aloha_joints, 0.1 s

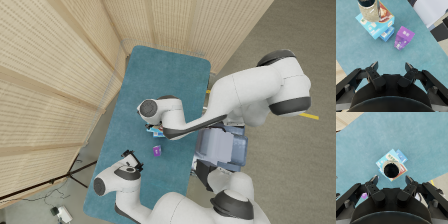R joints 12 2 9 -122 0 123 6, 504 -52 266, -1 0 -100, -49 -87 0, 85. L joints 7 18 -8 -109 -13 115 88, 572 198 210, -18 -24 -95, -80 60 0, 83. Camera 411 38 1092, 5 -18 -98, -98 -22 0
[0.129, 0.307, -0.141, -1.894, -0.222, 2.004, 1.530, 0.98, 0.217, 0.027, 0.158, -2.133, 0.000, 2.153, 0.105, 1.00]

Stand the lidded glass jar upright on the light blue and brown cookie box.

[0.129, 0.307, -0.141, -1.894, -0.222, 2.004, 1.530, 0.99, 0.217, 0.032, 0.158, -2.130, -0.001, 2.154, 0.105, 1.00]
